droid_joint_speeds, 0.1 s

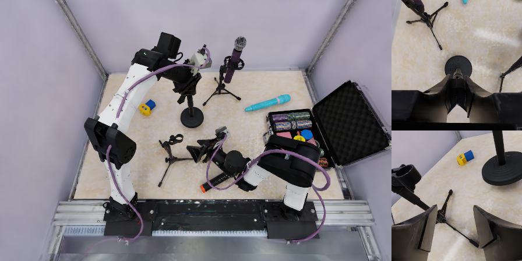R joints 60 107 23 85 15 25, 243 49 115, 71 70 1, 63 -63 -46, 60. L joints -25 114 124 -64 27 38, 408 53 262, 26 -64 -72, -95 -32 -6, 26. Camera -109 18 862, 49 3 -87, 0 -100 -4

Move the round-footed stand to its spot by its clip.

[0.41, 0.17, 0.17, -0.01, 0.31, -0.40, 0.33, -0.02, 0.07, 0.00, 0.00, 0.07, 0.09, 1.00]
